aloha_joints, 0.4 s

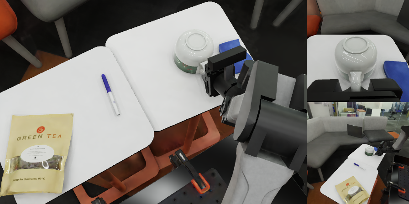R joints -52 146 66 45 -38 -23, 378 -336 24, 89 -13 -45, -14 -99 0, 16. Camera 150 -1 750, 31 -20 -93, -53 -85 1
[-0.910, 2.546, 1.158, 0.784, -0.671, -0.408, 0.21]

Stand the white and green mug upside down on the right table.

[-0.899, 2.551, 1.166, 0.789, -0.711, -0.398, 0.19]
